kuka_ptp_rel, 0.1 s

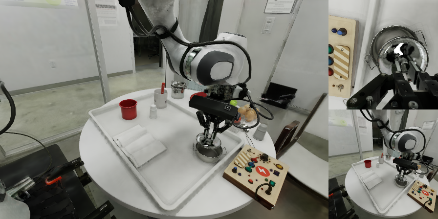R joints -14 33 -4 -109 2 141 -25, 598 -187 87, -2 -1 -100, -12 99 -1, 16. Camera 148 -359 455, 64 58 -50, 69 -73 3

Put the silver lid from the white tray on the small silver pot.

PTP_REL {A1 -0.29, A2 0.41, A3 0.08, A4 0.02, A5 0.05, A6 0.42, A7 -0.27}
GRIP(0.0)
